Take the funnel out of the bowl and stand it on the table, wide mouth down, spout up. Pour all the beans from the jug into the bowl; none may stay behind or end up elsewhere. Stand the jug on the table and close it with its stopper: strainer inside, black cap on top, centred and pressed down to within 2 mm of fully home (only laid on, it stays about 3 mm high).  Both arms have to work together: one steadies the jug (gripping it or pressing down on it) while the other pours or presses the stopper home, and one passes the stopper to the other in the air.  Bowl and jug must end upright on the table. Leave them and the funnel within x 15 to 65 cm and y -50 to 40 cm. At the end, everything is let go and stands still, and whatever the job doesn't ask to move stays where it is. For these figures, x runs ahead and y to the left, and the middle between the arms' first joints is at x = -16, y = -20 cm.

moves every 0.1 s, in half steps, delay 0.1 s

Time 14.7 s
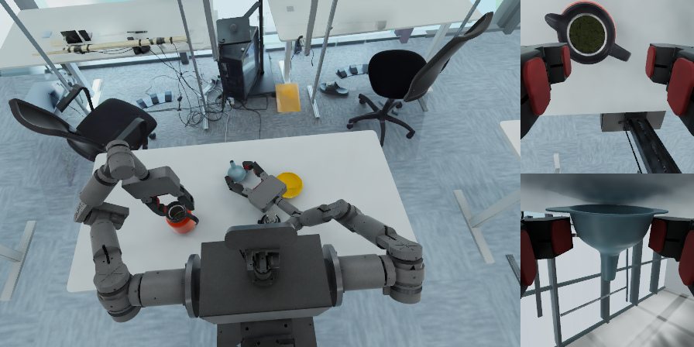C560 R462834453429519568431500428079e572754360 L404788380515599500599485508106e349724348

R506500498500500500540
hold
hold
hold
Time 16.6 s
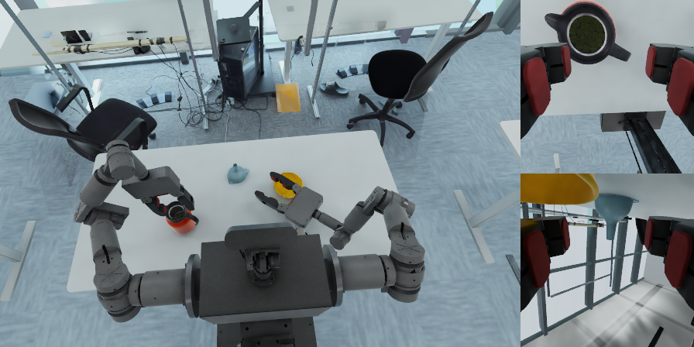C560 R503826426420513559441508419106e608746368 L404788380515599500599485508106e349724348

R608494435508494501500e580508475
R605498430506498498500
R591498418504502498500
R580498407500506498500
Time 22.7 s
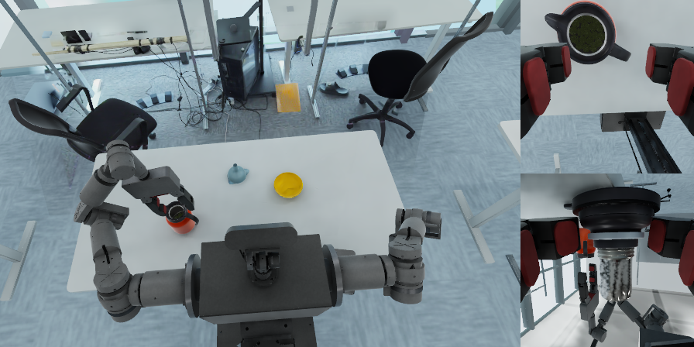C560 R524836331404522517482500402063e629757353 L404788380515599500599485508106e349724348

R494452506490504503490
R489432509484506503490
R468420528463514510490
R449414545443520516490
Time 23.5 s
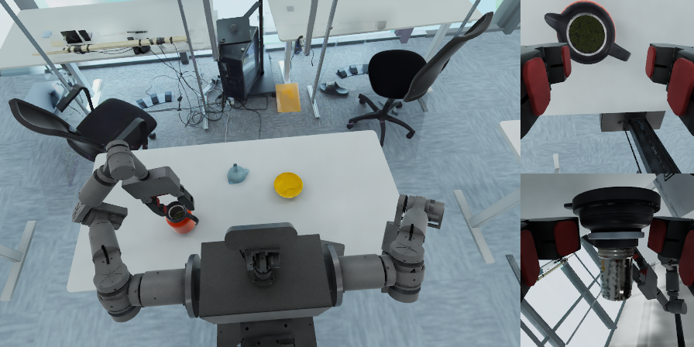C560 R507813346405516527469436430063e627746362 L404788380515599500598485509106e348723348

R415500573412524533490 L514500501500502496500
R415502573412524535490 L530500504501504492500
R419506571412522535490 L558500508503508482500
R422506567412520536490 L579502511504512472500
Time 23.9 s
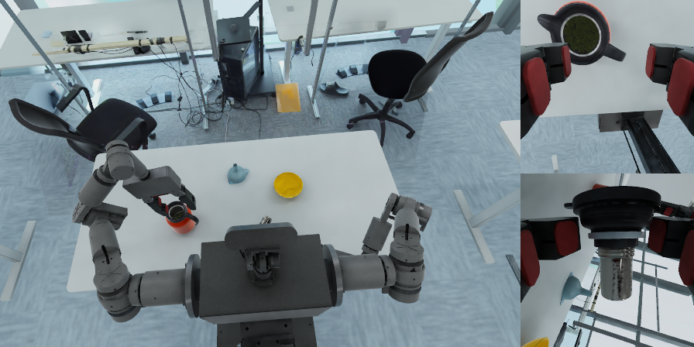C560 R490813362407514535482402491063e619749364 L408788381519598501598481507106e348725347

R426504567412520536490 L603502513506516464500
R428502566410518536490 L617502515508516462500
R432498560412516536490e488512499 L615502513508514462500
R438494558416516535490e492512496 L605504513510514467500
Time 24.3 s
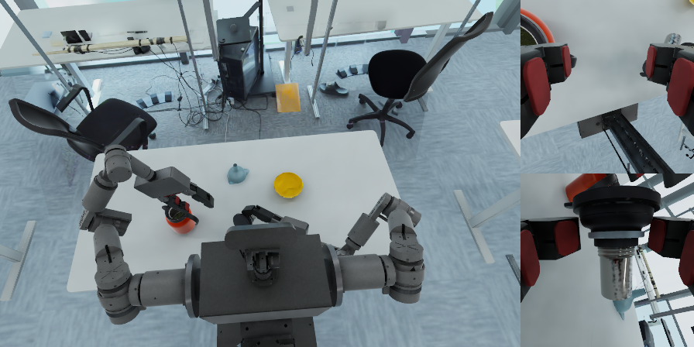C560 R474814376409514540511417554063e613751365 L430788383543590502590457495106e349734345

R451494547428514530490 L585504511508510472500
R462492538440512524490 L570502508506508476500
R472492526455508519490 L552502507505506482500
R479492521465506514490 L538502504505504488500
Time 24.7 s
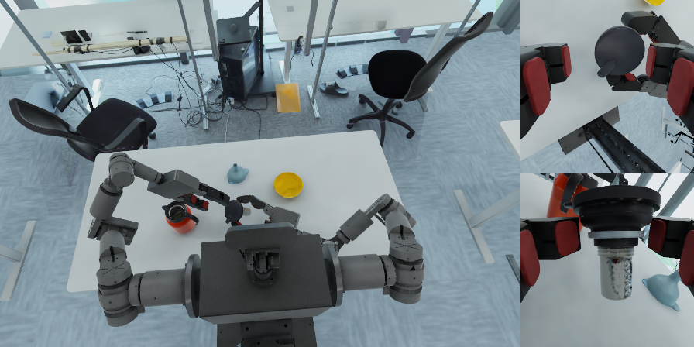C560 R465812385410515542532457584063e612753365 L446789385560580503580441486106e351745342

R487496515475504508490 L524502504503502492500
R491498509484502507490 L516500503
R496498504494500504490 L508500503
hold
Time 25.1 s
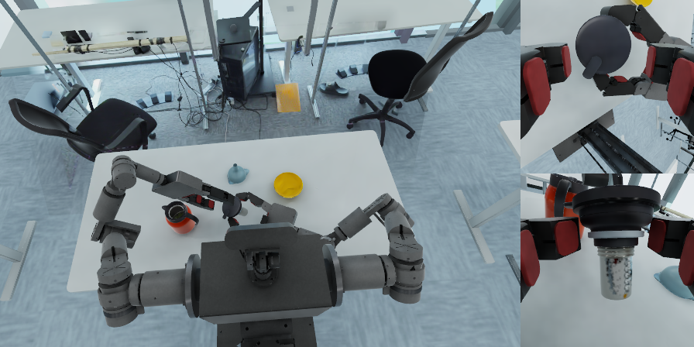C560 R462812388411516542537473589063e611752365 L451789386564577503576438484106e352749340

hold
hold
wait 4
L508516503502502498500
L516530505504502498500
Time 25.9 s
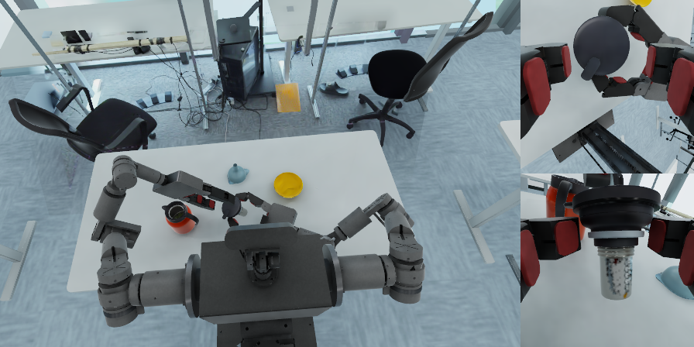C560 R462812387410516541536474589063e611752365 L452789386564577503576437483106e353749340

L520540507506500500500
L521542509
L521538509506500500500
L521534509506500498500
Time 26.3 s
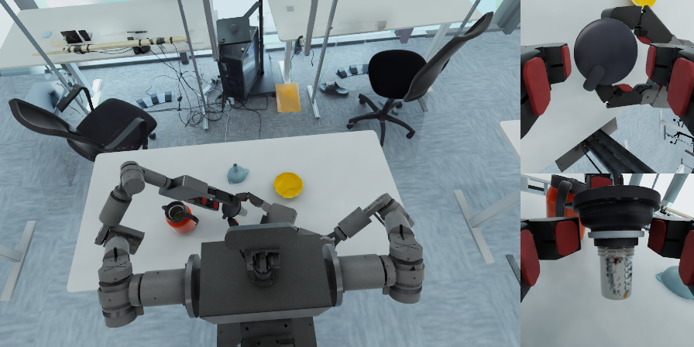C560 R462812387410516541536474589063e611752365 L456797388564577506576438481106e355754338

L520524505
L518516503
L516510501502500506500
L512508501503498512500
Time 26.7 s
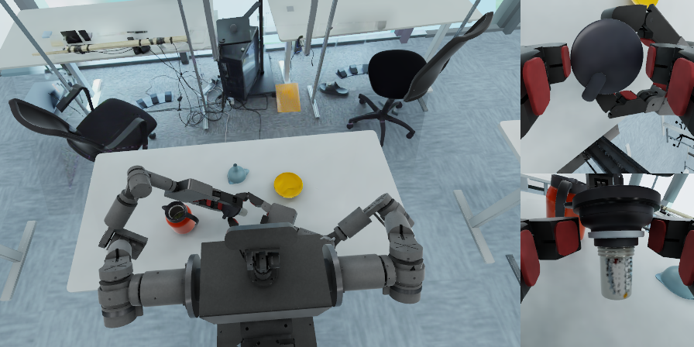C560 R462812388410516541536473589063e611752365 L459802389564577507576439479106e357758337

L510506501503496516500
L508506501503496518500
L506506502503496520500
L506506502503496520500
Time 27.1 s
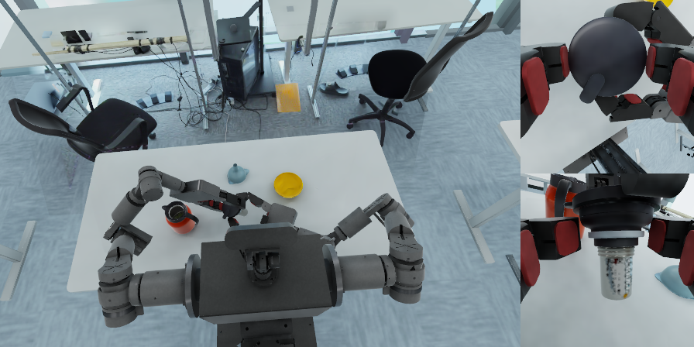C560 R463812388410516541536473589063e611752365 L461804389554584510584449481106e362755343

L506504502503498516500
L504502502503498512500e516472525
L500504502502500506500e501482512
L500504504
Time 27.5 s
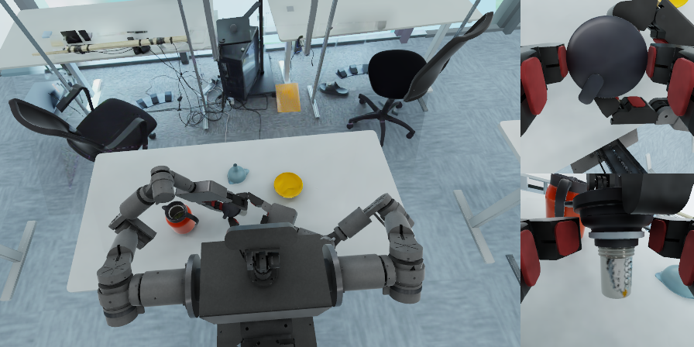C560 R462812388410516541536473589063e611752365 L462805389544589512589458481106e367750349

L502506502500500500460
L504506500500500500460
L502504500500500500460
L500500500500500500460
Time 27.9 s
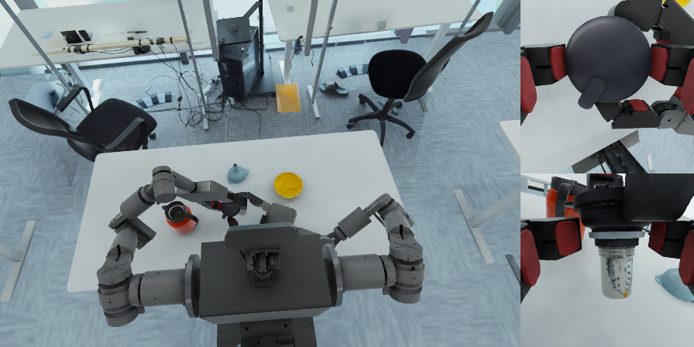C560 R462811387410515541536473589063e611752365 L462806389544589513589459481084e367749349

L500500500500500500460
L500500500500500500460
R506496504498500500540
R514494507498500500540
R518494503500500500540 L492484499
R520496499502500500516 L484470497500498500490
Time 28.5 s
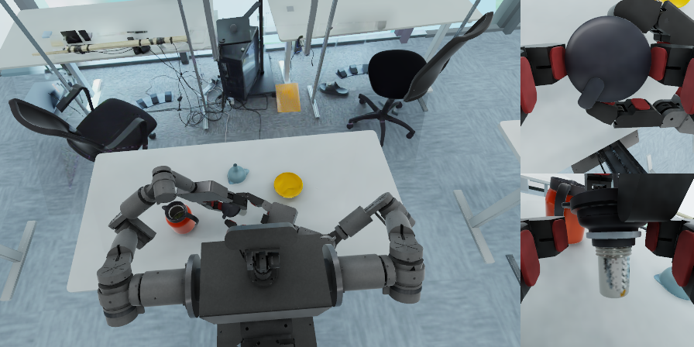C560 R463810388410516541536474589096e612751365 L462806389544589512589458481085e367749350

R512498497500500500523 L466444500498492502490
R506502500500502500510 L446426503496488504490
R486502495498500500500 L425418519492474505490
R473504488494500500500 L410422532489462509490
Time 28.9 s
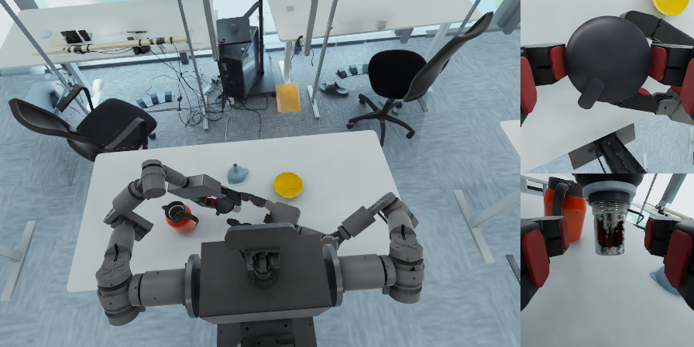C560 R466810388411516542537474589106e614751365 L454793389542590513591459489085e365741352

R444508474488500501500 L403442550489452511490
R422510467484500503500 L404458556489448511490
R407512456478498503500 L421474551491454509490
R403512456476498500500 L435484546493460510490
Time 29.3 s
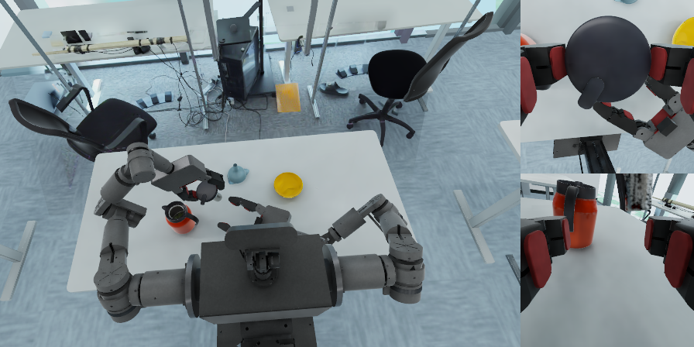C560 R453812383410519540537483591106e604754365 L435783399529594518592467523085e362728355

R416508461480500501500 L452492533496468508490
R432506468484500501500 L464492526498476504490e519500509
R451506477488500501500 L479496517498486502490e522510507
R463502484490500499500 L485498509498490502490
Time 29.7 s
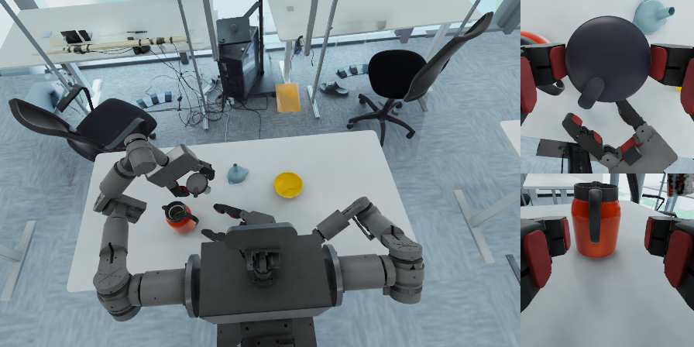C560 R437814375410523537537496593106e591757364 L425781406521596521586472543085e364724357

R477502489494500500500 L494500504
R484502493
R492500497
Re492492503 Le506508500
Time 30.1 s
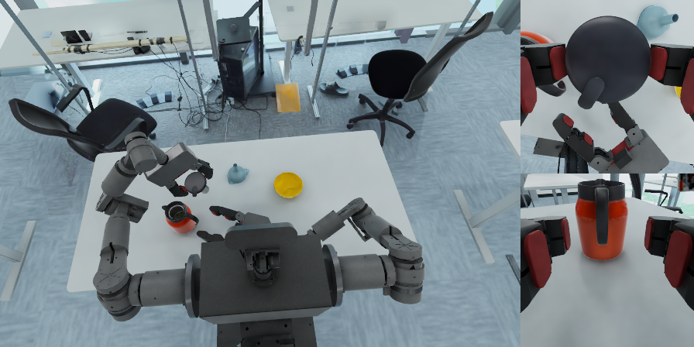C560 R433814374410525536537499593106e587757363 L424781407520596520585473546085e365724357

Re494492504 Le506508500
hold
hold
hold
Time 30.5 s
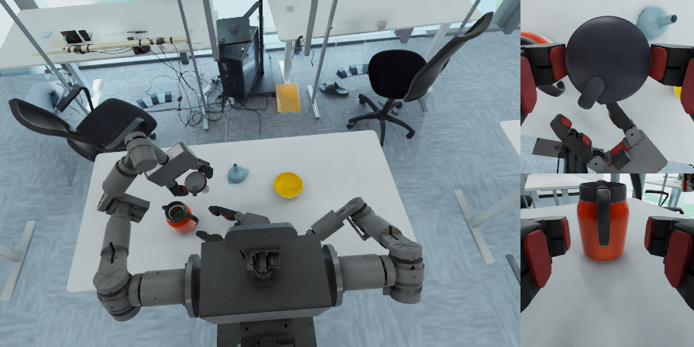C560 R432814374410525536537500593106e586756363 L424781407520596520585473546085e366724358

R490500503
R480502507
R461504510498498500500
R449504513498496500500
R449504513
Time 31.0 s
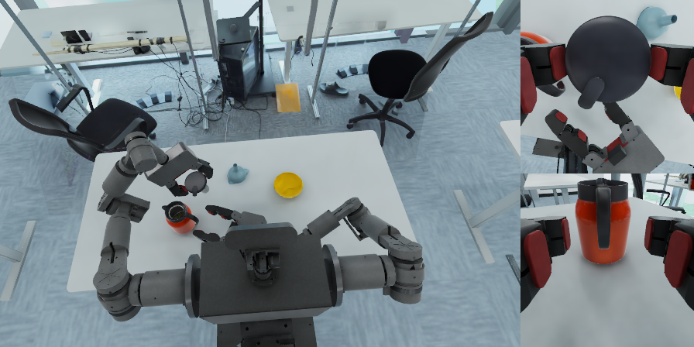C560 R427815375410525535536500593106e582756363 L424781407520596520584473546085e366724358

R455506513
R465506508
R474504504500498500500e472488498
R478504507e476486500
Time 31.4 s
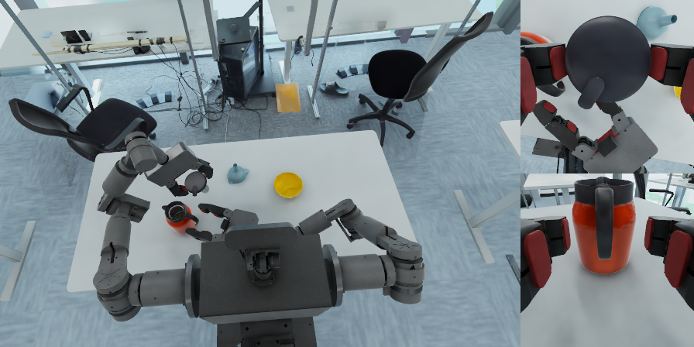C560 R419817378410525534536500593106e575755361 L424781407520596520584473546085e366724358

R480502507
R486502503
R492500501
R494500502500500500460
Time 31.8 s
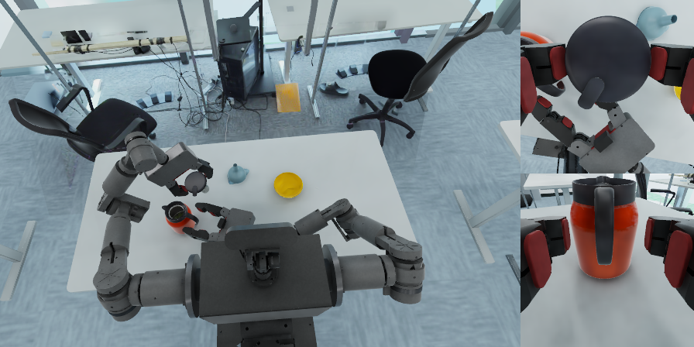C560 R415817379409525534535500594106e572754361 L424781407520596520584473546085e366724358

R494502502500500500460
R484504505500500502460
R475506508500500502460
R476506506500500500495e474492492
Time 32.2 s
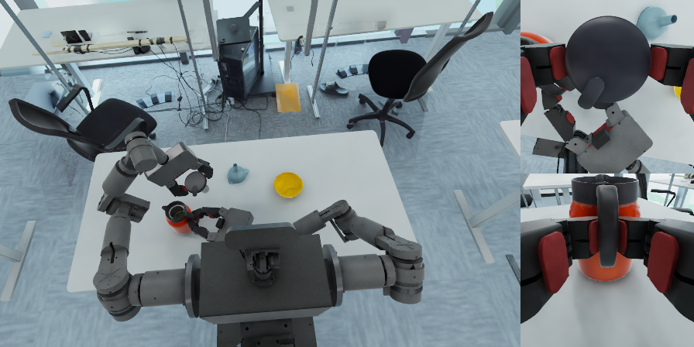C560 R413818381409525534535500594019e570755360 L424781407520596520584473546085e366724358

R476502504500498500484e474490494
R484502505
R492500501
hold
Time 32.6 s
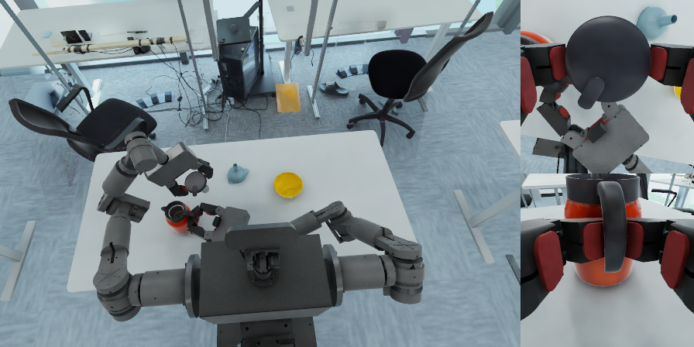C560 R409819382409525534535500594002e566754358 L424781407520596520584473546085e366724358

hold
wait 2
R500492500
R500482500502500498500
R506466498502498496500
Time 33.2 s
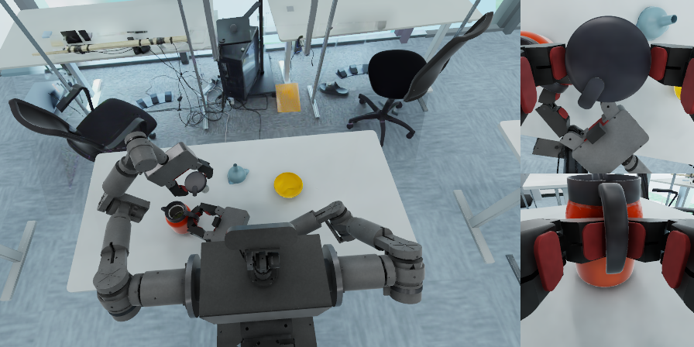C560 R409819382409526533535500594002e566752359 L424781407520596520584473546085e366724358

R512450499502494494500
R530448502501486488500
R542448503499480484500
R560464506497478480500
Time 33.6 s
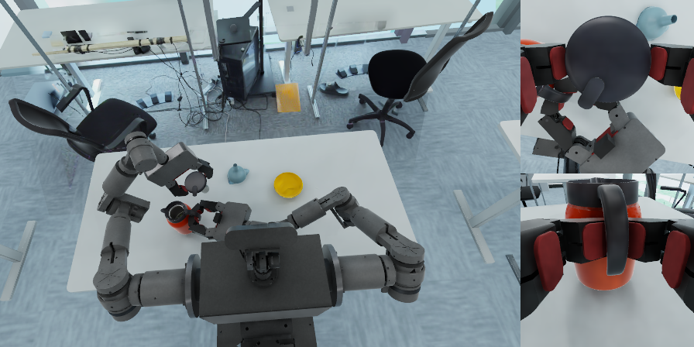C560 R413810380409532526527498596001e570738368 L424781407520596520584473546085e366724358

R572476507498476476500
R587484512496476470500
R599490516494476468500
R609492523496480464500
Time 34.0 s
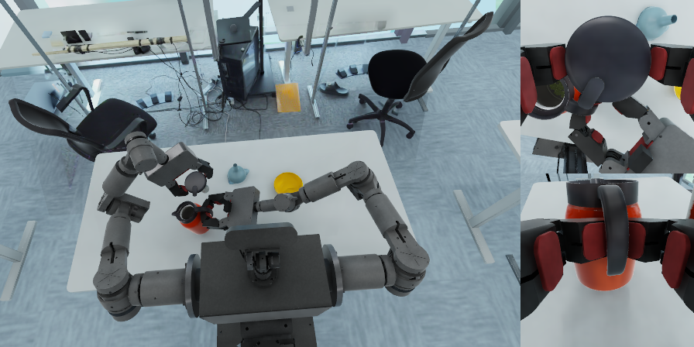C560 R429805381413549509509498600001e579709375 L424781407520596520584473546085e366724358

R617494527499482460500
R620488536503488458500
R620484542505492458500
R617480549507494458500e495414460
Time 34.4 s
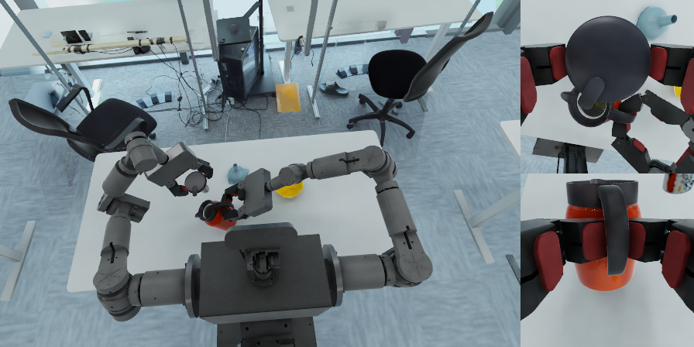C560 R454804386431572499497498600001e581682370 L424781407520596520584473546085e366724358

R611476551509496460500e494436464
R609472559510496463500
R606468563512496465500
R602464567512494469500
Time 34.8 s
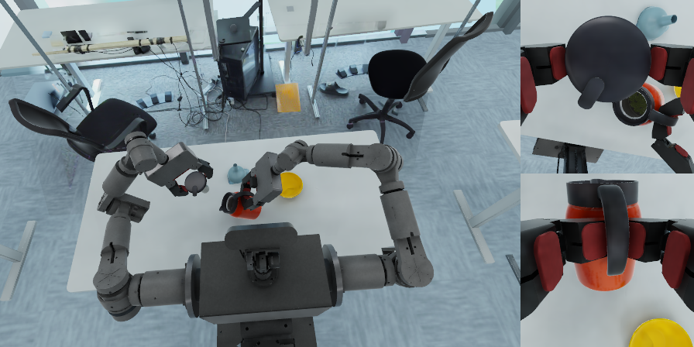C560 R477799397454589502492494600001e579669363 L424781407520596520584473546085e366724358

R598462570512490471500
R594462574512482473500
R589462580512476475500
R587466582515464479500
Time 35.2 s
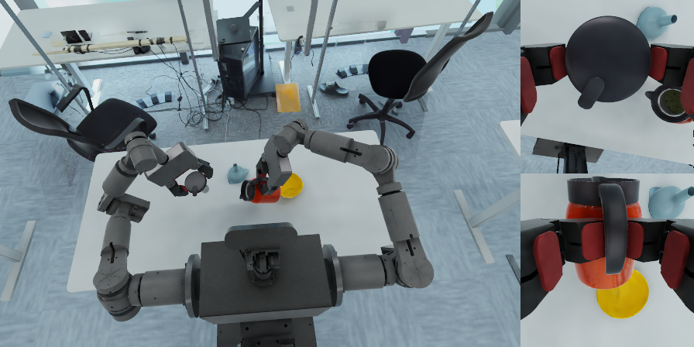C560 R497791411472596506481488597002e575667360 L424781407520596520584473546085e366724358

R583468585517452483499
R577478587521436487499
R571488587523424489499e509520515
R557500576529418492499e531504512
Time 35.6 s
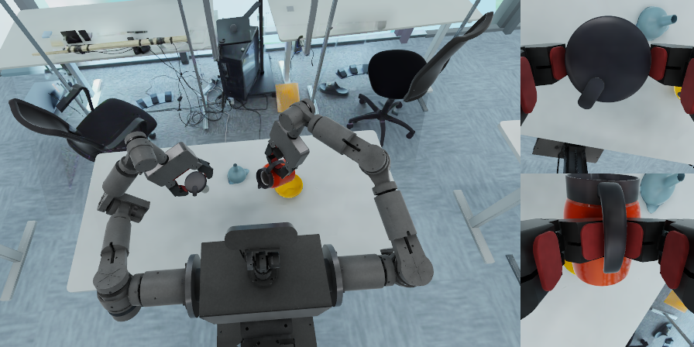C560 R513785429480597510442480579002e576672364 L424781407520596520584473546085e366724358

R546508565530414496499
R535514556532414498499
R529520552536416498499
R523520544534428498499e568494502
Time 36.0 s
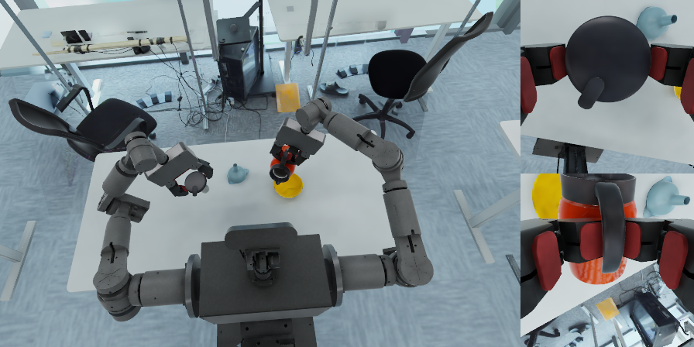C560 R522788442474595518407470524002e587673367 L424781407520596520584473546085e366724358

R518518535530438498499e552498499
R512516525524454498499
R507512520520464499499
R505510514516472499499
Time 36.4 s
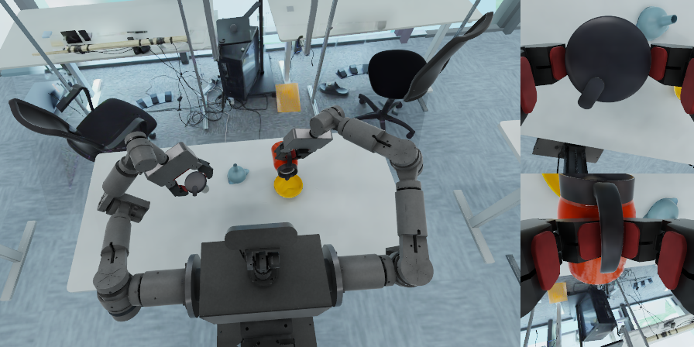C560 R525793447467591523407472478002e599673367 L424781407520596520584473546085e366724358

R505508514514476499499
R501504510508486499499
R500500504e496496498
hold
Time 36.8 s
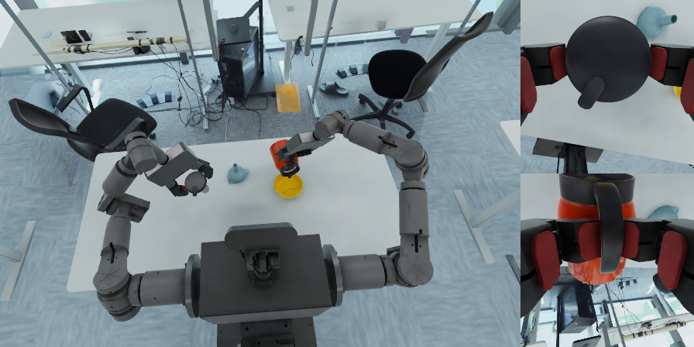C560 R527795449465590525410475464002e604674368 L424781407520596520584473546085e366724358

R498496502
R498496504
R500496504
hold
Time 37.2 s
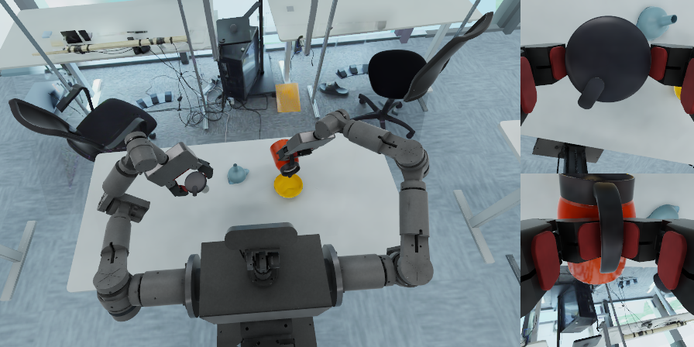C560 R527794449464590525410474464002e603674368 L424781407520596520584473546085e366724358

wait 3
R498500496502498502499
R496500494506496504499
R495498492511494511499
R495500486515492513499
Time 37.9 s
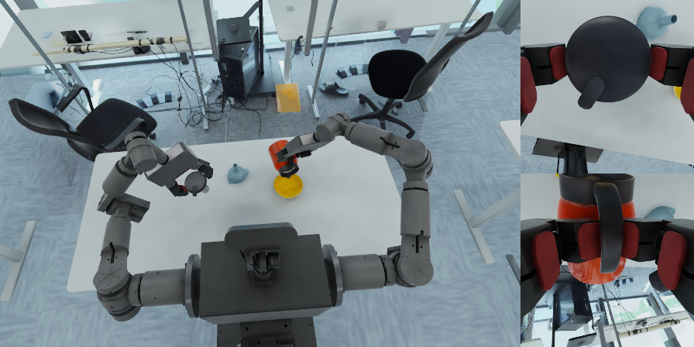C560 R525795447461588527412473461002e606672366 L424781407520596520584473546085e366724358

R497498486521490515499
R499496482523490517499
R503496482525490518499
R505496482525488518499
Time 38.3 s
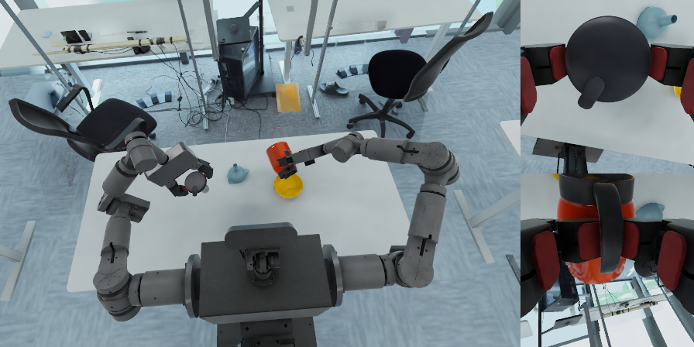C560 R525795443450579536418470451002e618670362 L424781407520596520584473546085e366724358

R507496480527488518499
R509498477527490518499e535510488
R511500477525492516499
R511500477527492516499
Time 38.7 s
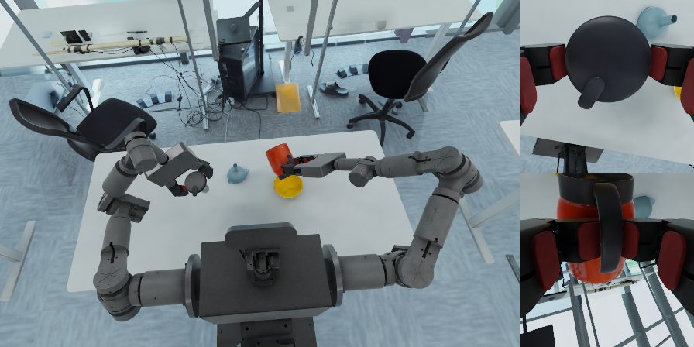C560 R527796438438565544426471439002e628672359 L424781407520596520584473546085e366724358

R514502475527492516499e560564504
R516506473527492516499e568580502
R518510475527494516499
R516512473527494516499
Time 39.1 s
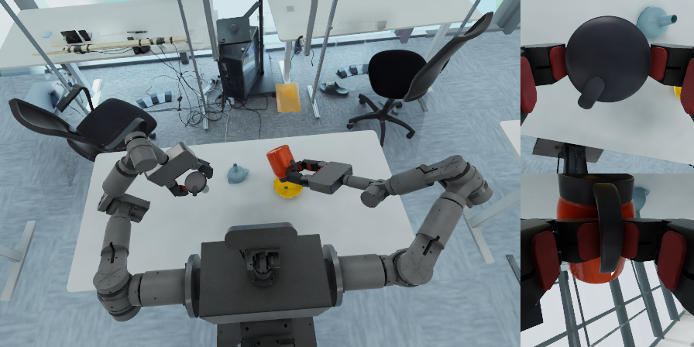C560 R530797433429548552433477429002e638684359 L424781407520596520584473546085e366724358

R516514471527494516499
R514514469527494514499
R514516471529494514499
R514518471529496516499
